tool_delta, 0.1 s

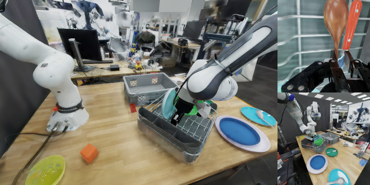R 181 457 376, -26 95 -17, -60 -30 -74, 20. Camera 536, 1 55 84, 100 -2 0

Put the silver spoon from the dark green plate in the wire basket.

R502500499500500500501
